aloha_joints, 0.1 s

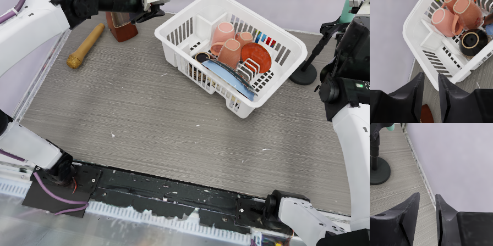R joints 0 65 59 -13 33 -16, 347 -403 289, 80 -55 -27, -41 -80 44, 24. L joints -21 88 85 -24 28 53, 410 89 300, 56 -73 -40, -77 -27 -58, 21. Camera -98 -68 715, 43 8 -90, 19 -98 1
[-0.361, 1.536, 1.482, -0.414, 0.495, 0.932, 0.23, 0.003, 1.129, 1.028, -0.222, 0.584, -0.285, 0.26]

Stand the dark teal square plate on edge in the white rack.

[-0.336, 1.529, 1.461, -0.420, 0.446, 0.898, 0.23, 0.003, 1.129, 1.028, -0.222, 0.584, -0.285, 0.26]
